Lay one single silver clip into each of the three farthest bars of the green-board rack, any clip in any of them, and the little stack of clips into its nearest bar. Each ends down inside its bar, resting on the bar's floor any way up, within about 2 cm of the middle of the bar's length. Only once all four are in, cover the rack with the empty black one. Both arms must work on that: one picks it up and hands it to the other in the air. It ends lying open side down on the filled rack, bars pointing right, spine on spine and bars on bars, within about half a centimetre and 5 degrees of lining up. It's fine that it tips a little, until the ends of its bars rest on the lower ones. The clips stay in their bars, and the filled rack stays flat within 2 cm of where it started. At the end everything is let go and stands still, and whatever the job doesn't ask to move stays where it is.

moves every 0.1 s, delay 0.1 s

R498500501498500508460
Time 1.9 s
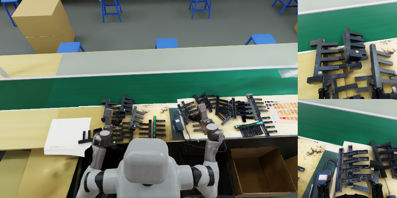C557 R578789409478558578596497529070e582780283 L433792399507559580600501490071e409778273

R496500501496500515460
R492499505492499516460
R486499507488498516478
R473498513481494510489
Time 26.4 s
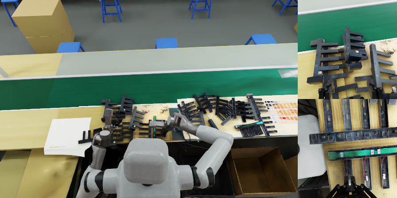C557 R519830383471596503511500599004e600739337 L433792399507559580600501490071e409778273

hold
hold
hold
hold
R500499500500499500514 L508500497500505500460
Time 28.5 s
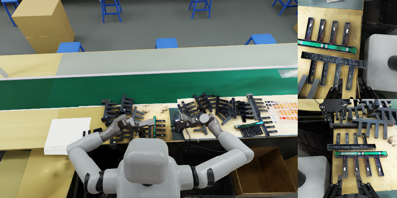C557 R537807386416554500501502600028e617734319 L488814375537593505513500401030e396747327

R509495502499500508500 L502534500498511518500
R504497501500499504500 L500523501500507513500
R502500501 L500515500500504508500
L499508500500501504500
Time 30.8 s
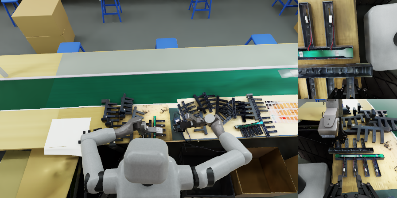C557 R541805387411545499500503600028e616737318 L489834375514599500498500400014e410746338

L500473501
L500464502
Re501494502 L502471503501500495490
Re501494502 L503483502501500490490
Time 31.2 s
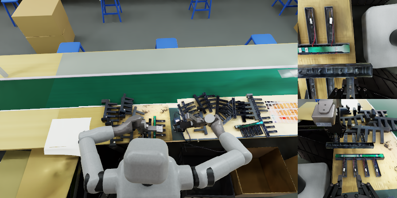C557 R541805386410545499500503600028e616737319 L489823374516599499498500400014e406743338

L503487499501499484490
L506484496501498479490e468507473
L505481495501498476490e466507467
L504479495501498475490
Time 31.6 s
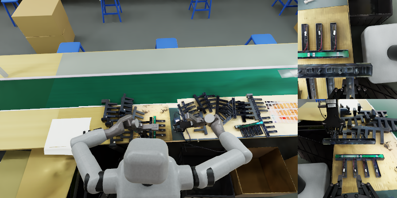C557 R541805387411545499500503600028e616736319 L492818373539592500498500400014e397744331

L504480495501498475490
L505480495501498475490
R493496499500500503500 L504480495501498475490
R486493499500500506500 L503481495501498475490
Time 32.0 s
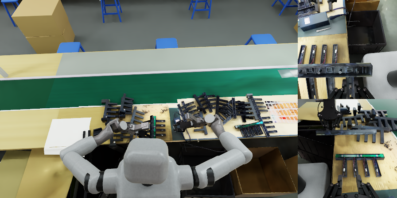C557 R541805387410545499500503600028e616736319 L495809370571571501500501400014e387748317

R474489497500499510500 L503482495500498475490
R465485496500498514500 L503482496500497475490
R459482495500497517500 L503482496500497475490
R457482494500498517500 L503483496500498475490
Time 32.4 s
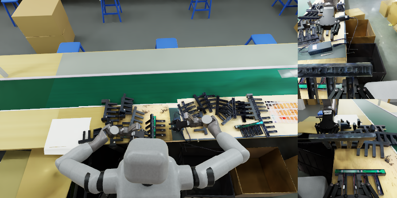C557 R528798386404526498498502600028e612741322 L498798367594534503503501400014e384752306

R456482495500498517500 L503483495501498475490
R456481494499497518500 L505482495501498475490
R462484495499497515500 L505485495500499479490e515523490
R469488496500498512500 L504488497500499482490e516521492
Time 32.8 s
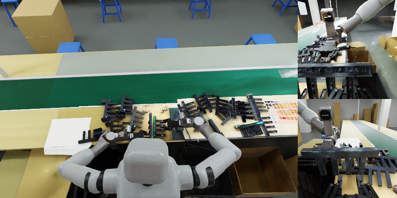C557 R513790385400505496496501600028e607747325 L500791364600503504504501400014e386758302

R479491498500499509500 L502490500500499487490
R485495497500499506500 L501495500500499492490
R492498498 L501495501500499496490
R496499499 L501498501
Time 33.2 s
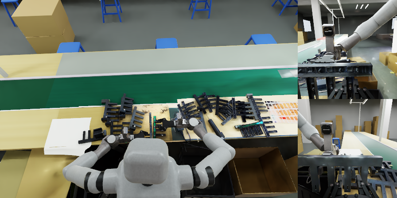C557 R506787385400494494494500600028e602751327 L501788363599487505505500400014e391763300

R499500499 L500498502
L500497502
L500497502
L500498502
L500498501
hold
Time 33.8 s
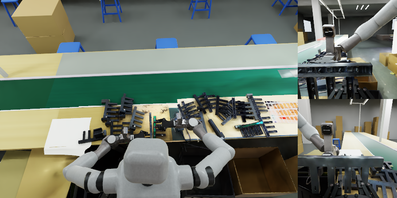C557 R506787384400494494494500600028e602752327 L501788363599486505505499400014e391763300

hold
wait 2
R494500499499501500500
R489501499
R489502497
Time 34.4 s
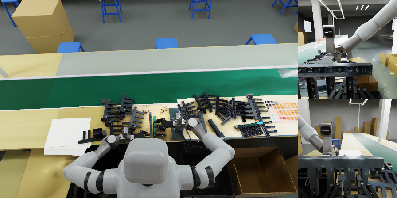C557 R504787385400493495495500600028e602752327 L501788363599486505505500400014e391763300

R491502497
R492501498
R493501499
R493501499
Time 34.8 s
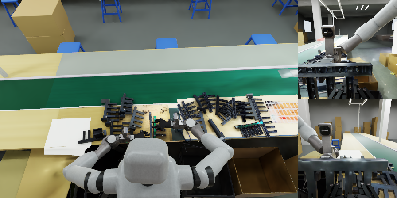C557 R500787384400493495495500600028e601752327 L501788363599486505505500400014e391763300

R493501499
R494500499
R497500499500500499478
R498500500500500499478
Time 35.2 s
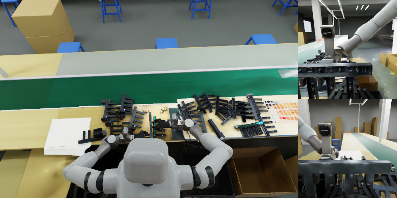C557 R498787384400493495495501600024e600753327 L501788363599486505505500400014e391763300

R500501500500500500488
R501501500500500500494
R501501500500500499494
R501501500500500499494
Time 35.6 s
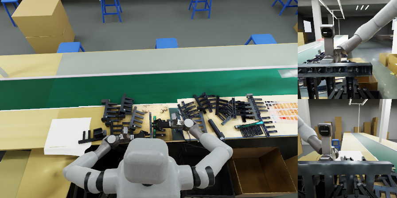C557 R498787384400493495495501600014e600753328 L501788363599486505505500400014e391763300

hold
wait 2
L500500500500500500521
L500500500500500500521
L500500500500500500516
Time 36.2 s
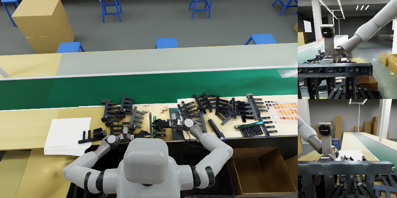C557 R498787384400494495495501600014e600753328 L501788363599486505505500400024e391763300

hold
hold
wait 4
L485503499
L470505498
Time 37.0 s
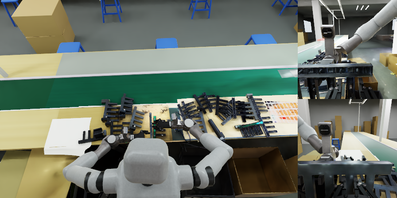C557 R498787384400494495495501600014e600752328 L500787363599486505505500400033e390763300

R501504503500500496490 L468505498498496503500
R502508505500500491490 L473502498497492504500
R506513508501501484490 L465498494495487506500
R508518511501501479490 L453497492492483508500
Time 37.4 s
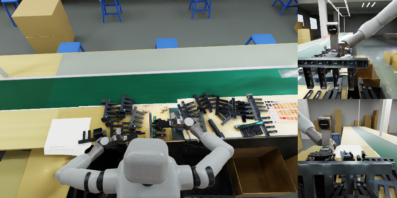C557 R498790385400504496496502600014e601750328 L487788364598490515515497401033e383755294

R509519513502500477490 L444497488490480510500
R509520514502500475490 L442496488490479510500
R509520514502501474490 L450497487491482509500
R509519514502501474490 L459498489492485507500
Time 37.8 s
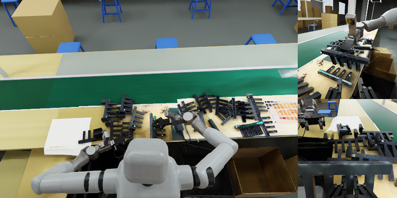C557 R502800390408539497498502600014e604743331 L464787362589507544545489411033e370733281

R509519513502500474490 L473499491494490505500
R507519514502500475490e488493516 L483501492496494504500
R505519514501500475490e483495518 L493501495498497501500
R504519513501500475490 L499502497
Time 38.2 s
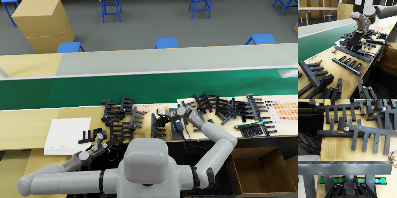C557 R507810396431572499500502600014e601737337 L453786360582516555557488419033e367717278

R506519514502499475490 L501501498
R507520514501499474490
R505518512501500478490 L501501498
R502514510501500482490 L501501498
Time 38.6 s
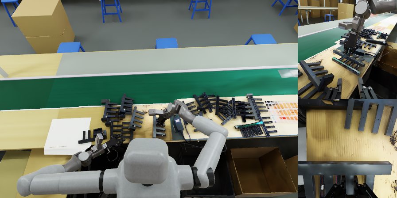C557 R511819402462592500501501600014e591734346 L453786360582516556558487419033e367716278

R504511506501500487490
R501507505501499492490
R501509502500499496490
R500511501
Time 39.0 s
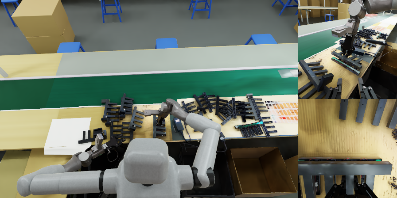C557 R512823404477597500501500600014e583732351 L453786360582516556558487419033e367717278

R501509499
R501506498e499507498
R500503499
R499502498
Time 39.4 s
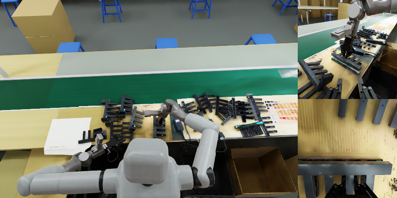C557 R512825405478598501501500600014e582734351 L453786360582516556558487419033e367717278

hold
hold
hold
hold
hold
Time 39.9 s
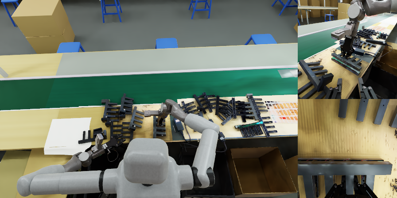C557 R512826404478598500501500600014e582734351 L453786360582516556558487419033e367717278

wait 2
R500503500
R500506500
R500507500
R500504500
R500505500
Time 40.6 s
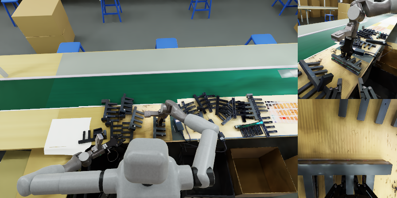C557 R512828404478598500501500600014e581735351 L453786360582516556558487419033e367717278

R500506500
R500506499
R501504500
R501502500
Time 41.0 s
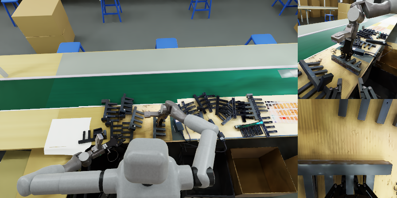C557 R512829404478598500501500600014e581736351 L453786360582516556558487419033e367717278

hold
hold
hold
R501501500500500500516
R500501500500500500516
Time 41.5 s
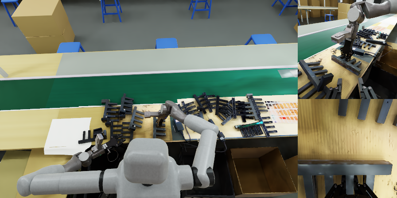C557 R512830404478598500501500600015e581736351 L453786360582516556558487419033e367717278

R500500500500500500513
hold
hold
hold
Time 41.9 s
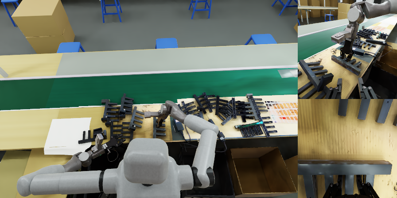C557 R512830404478598500501500600029e581736351 L453786360582516556558487419033e367717278

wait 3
R500489500
R500478500
R505476502
R510480502
R518477500
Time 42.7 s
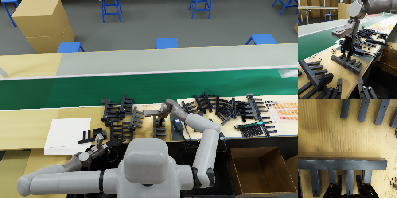C557 R513823403478598500500500600029e584733351 L453786360582516556558487419033e367717278

R523471499
R523470501
R520472501
R514480501
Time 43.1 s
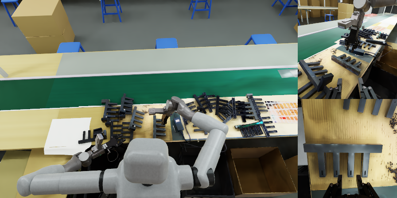C557 R521813402478598499501501600029e591728348 L453786360582516556558487419033e367717278

R510486501
R505493501
R502496502
R501498501
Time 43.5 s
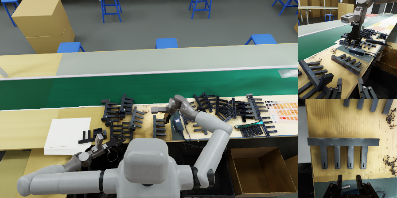C557 R525809402478598500501500600029e595725347 L453786360582516556558487419033e367717278

R501498501
R501498501
R501498501
hold
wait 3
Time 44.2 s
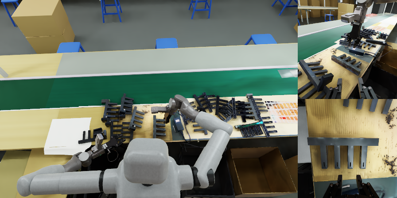C557 R525809402478598500501500600029e595725346 L453786360582516556558487419033e367717278

hold
hold
hold
hold
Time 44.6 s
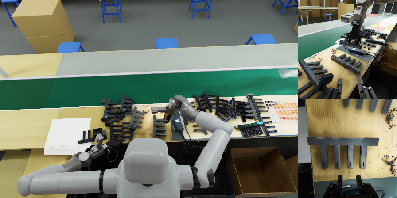C557 R525808402478598500501500600029e595725346 L453786360582516556558487419033e367717278

hold
hold
hold
hold
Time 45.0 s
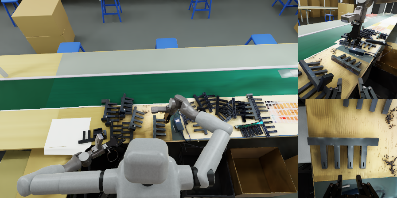C557 R525808402478598500501500600029e595725346 L453786360582516556558487419033e367717278

hold
hold
